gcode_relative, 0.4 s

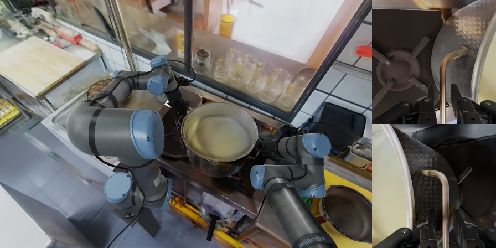R 453 -109 206, 21 43 -87, -2 -89 -45, 24. L 470 297 181, 0 -42 -91, -2 -91 42, 22. Camera -88 -62 1006, 50 31 -81, 53 -85 0

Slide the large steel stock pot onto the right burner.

T1 G91 G1 X0.9 Y-0.3 Z0.4 A-0.4 B0.4 C0.0 S24.0
T2 G91 G1 X0.0 Y0.0 Z0.0 A0.0 B0.0 C0.0 S21.0
